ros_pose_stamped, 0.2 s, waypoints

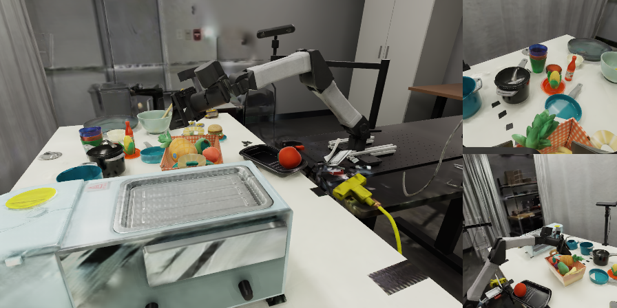R 638 -107 178, 70 -62 -36, -65 -76 3, 73. Camera 758 749 441, -30 -87 -40, -94 33 0
pose: {position: {x: 0.6384, y: -0.1068, z: 0.1778}, orientation: {x: 0.776, y: -0.278, z: 0.525, w: 0.211}}
gripper: {position: 0.0732}

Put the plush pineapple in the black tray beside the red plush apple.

pose: {position: {x: 0.6595, y: -0.1304, z: 0.1526}, orientation: {x: 0.766, y: -0.287, z: 0.532, w: 0.217}}
